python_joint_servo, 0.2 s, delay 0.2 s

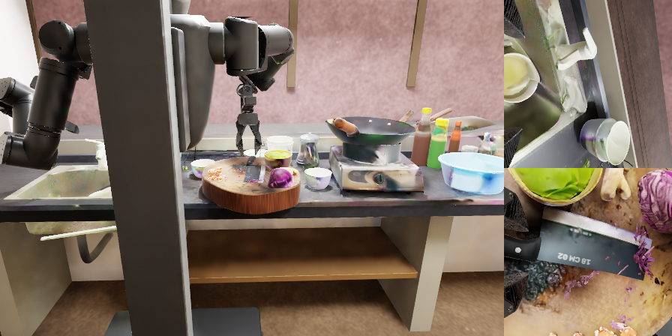R joints 80 -149 -50 -61 11 -72 49, 389 -256 133, -32 -3 -95, -11 99 0, 46. L joints 13 15 45 -133 -17 55 -80, 374 443 231, 76 -30 -58, -37 -93 -1, 92. Camera -950 -219 518, 95 -3 -32, -4 -100 0
right.servo_j([1.403, -2.597, -0.868, -1.071, 0.190, -1.259, 0.856])
right.gripper.move(0.046)
left.servo_j([0.229, 0.261, 0.794, -2.318, -0.301, 0.959, -1.388])
left.gripper.move(0.092)

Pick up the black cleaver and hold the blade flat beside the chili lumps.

right.servo_j([1.434, -2.604, -0.888, -1.037, 0.226, -1.267, 0.832])
